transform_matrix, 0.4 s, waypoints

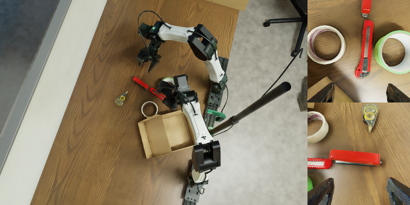R 408 -235 107, 20 72 -66, 95 -31 -4, 57. L 245 -100 143, 40 -14 -91, -32 -95 1, 57. Camera 231 225 1322, 6 -23 -97, -96 -27 0
right matrix: 0.232 0.951 0.202 0.408 0.623 -0.305 0.720 -0.235 0.747 -0.041 -0.664 0.107; gripper: 0.057
left matrix: 0.861 -0.316 0.398 0.245 -0.281 -0.949 -0.145 -0.100 0.423 0.013 -0.906 0.143; gripper: 0.057

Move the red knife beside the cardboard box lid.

right matrix: 0.142 0.976 0.165 0.427 0.628 -0.217 0.747 -0.231 0.765 -0.003 -0.644 0.113; gripper: 0.054
left matrix: 0.875 -0.359 0.324 0.244 -0.323 -0.933 -0.161 -0.105 0.360 0.037 -0.932 0.092; gripper: 0.046
